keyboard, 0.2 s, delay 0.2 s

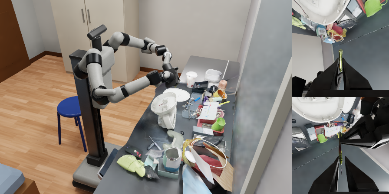R 189 710 1199, 61 59 53, -6 -63 77, 16. L 181 750 1242, 39 55 -74, 92 -15 38, 10. Camera 1123, 0 56 83, 100 0 0

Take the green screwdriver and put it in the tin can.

R> d1 r1 s2 x16 L> f1 w1 x6
